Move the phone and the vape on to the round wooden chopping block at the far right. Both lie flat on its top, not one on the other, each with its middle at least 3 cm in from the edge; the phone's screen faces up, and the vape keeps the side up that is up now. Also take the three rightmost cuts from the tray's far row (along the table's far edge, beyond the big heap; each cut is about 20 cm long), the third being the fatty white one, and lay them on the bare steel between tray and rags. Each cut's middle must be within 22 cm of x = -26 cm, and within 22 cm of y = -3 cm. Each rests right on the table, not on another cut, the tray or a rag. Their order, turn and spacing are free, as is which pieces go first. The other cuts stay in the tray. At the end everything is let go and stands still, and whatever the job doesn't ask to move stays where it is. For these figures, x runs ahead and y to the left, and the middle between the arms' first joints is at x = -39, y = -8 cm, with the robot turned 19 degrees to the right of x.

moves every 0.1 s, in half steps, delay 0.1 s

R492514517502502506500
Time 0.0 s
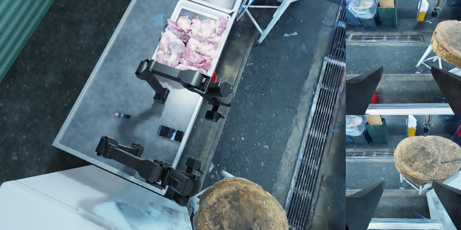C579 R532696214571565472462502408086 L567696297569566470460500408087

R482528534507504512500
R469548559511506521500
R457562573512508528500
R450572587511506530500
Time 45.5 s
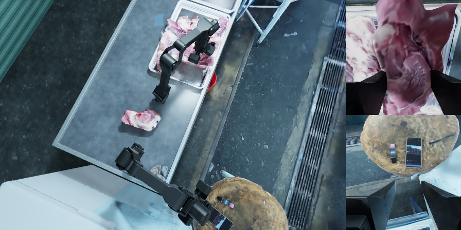C579 R537718187546583468444500417046 L540737391497600496457495410055

L502482499
L501494502
L501494502
L501494502
L502494499
L500496500
hold
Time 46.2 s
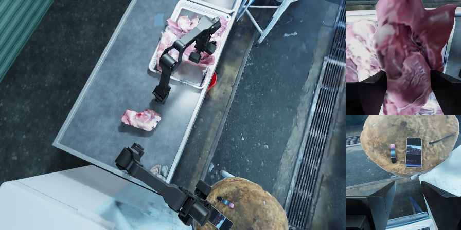C579 R537718187546583468444500417046 L541735390498600497457496410055

hold
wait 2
L497500468500512500490
L493500438500524500490
L489502398500540500490
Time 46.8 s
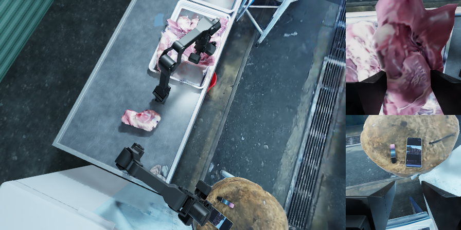C579 R537718187546583468444500417046 L540734385498600498451497413055

L486500377500548500490
L483502366500552500490
L483500364500552500490
L482500362500552500490
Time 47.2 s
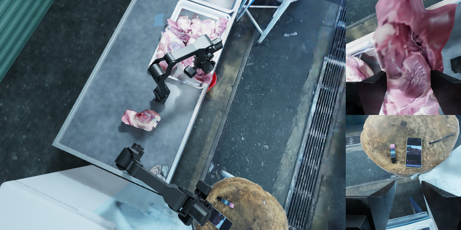C579 R537718187546583468444500417046 L537734359498600499423498436055

L482502362500554500490
L479504365498552501490
L476504364499552503490
L466506366501548502490
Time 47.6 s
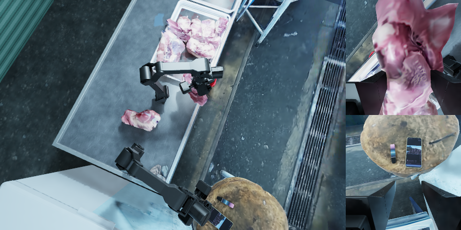C579 R537718187546583468444500417046 L534733331498600499405498468055

L458508368500546500490
L450510374500544500490
L443514377501542502490
L433516381500536500490
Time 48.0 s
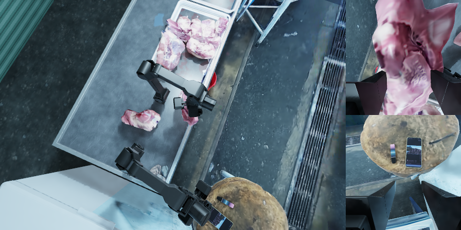C579 R537718187546583468444500417046 L524735305498600500400498499055

L428518383500534500490
L424518385500534500490
L425520386503534501490
L429524391502532499490
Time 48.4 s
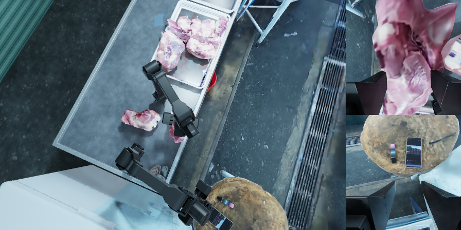C579 R537718187546583468444500417046 L509739281498600502403498523055

L431526395500530500490
L455546430500520500490
L474562461500512500490
L493564488
